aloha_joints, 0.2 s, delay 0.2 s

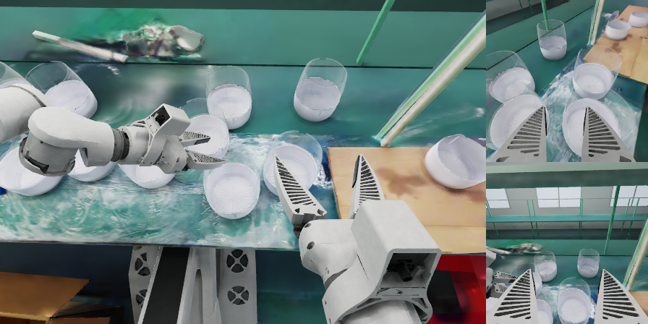R joints -122 -8 139 -167 139 -69 -2, 122 -343 413, 94 -2 -35, -2 -100 -2, 119. L joints -7 40 77 -133 -118 48 49, 271 -151 207, 35 -58 -73, -87 -50 -2, 71. Base. Camera -47 -223 747, 46 -1 -89, -3 -100 -1
[-0.119, 0.692, 1.349, -2.313, -2.067, 0.831, 0.856, 0.60, -2.124, -0.134, 2.420, -2.911, 2.429, -1.200, -0.027, 0.99, 0.000, 0.000, 0.000]

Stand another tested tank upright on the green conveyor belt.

[-0.058, 0.657, 1.387, -2.269, -1.952, 0.820, 0.817, 0.60, -2.124, -0.134, 2.420, -2.911, 2.429, -1.200, -0.027, 0.99, 0.000, 0.000, 0.000]
